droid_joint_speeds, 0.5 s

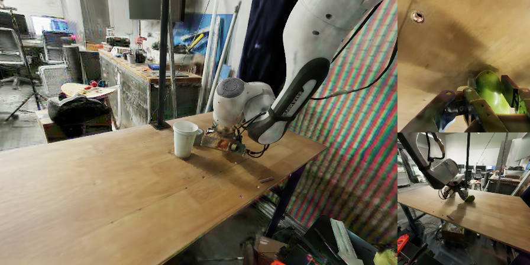R joints 8 21 -20 -128 -73 164 112, 597 -135 20, 35 -44 -83, 79 61 0, 33. Camera 130 395 411, 69 -58 -45, -60 -79 11

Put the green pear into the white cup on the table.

[-0.33, -0.29, 0.37, -0.12, 1.20, -0.16, -1.14, 1.00]
